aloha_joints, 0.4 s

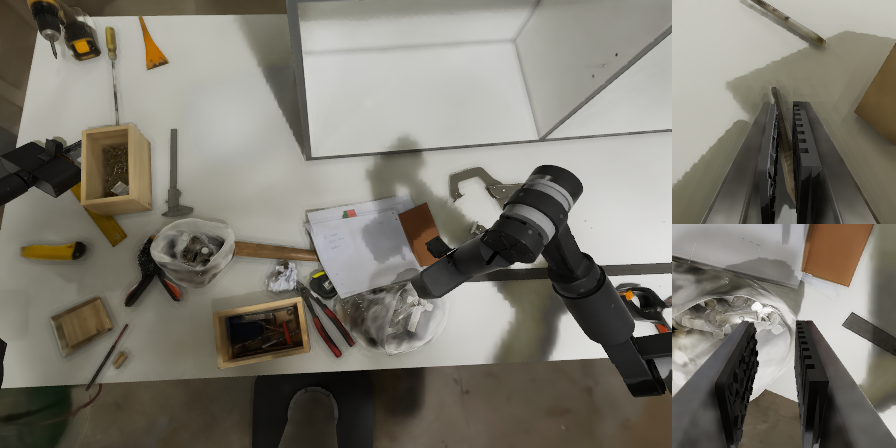R joints -41 67 50 -101 52 121 19, 464 -260 193, 0 0 -100, 51 -86 1, 17. L joints -130 -74 94 -29 -83 39 85, 801 539 16, 76 -42 -49, -48 -88 0, 7. Camera 381 -52 870, 25 -3 -97, -1 -100 3
[-2.274, -1.286, 1.646, -0.505, -1.448, 0.684, 1.478, 0.09, -0.721, 1.173, 0.875, -1.757, 0.912, 2.119, 0.330, 0.21]

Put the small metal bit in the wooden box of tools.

[-2.214, -1.270, 1.673, -0.655, -1.379, 0.684, 1.327, 0.00, -0.721, 1.173, 0.875, -1.757, 0.912, 2.119, 0.330, 0.20]
